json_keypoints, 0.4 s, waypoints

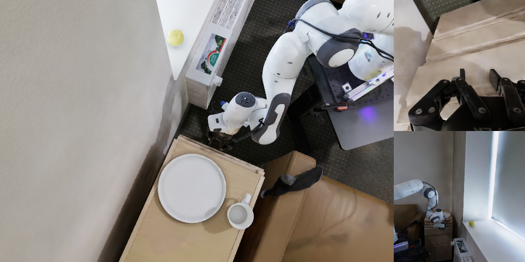R 663 120 81, 36 26 -90, -54 84 2, 46. Camera 797 292 1451, -5 -18 -98, -96 29 0
{"arm": {"points": [620.3, 89.7, 188.4, 681.2, 92.4, 79.8, 645.6, 148.3, 81.5]}}

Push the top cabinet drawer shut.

{"arm": {"points": [644.4, 105.4, 174.3, 704.9, 105.8, 65.5, 671.2, 162.3, 66.9]}}
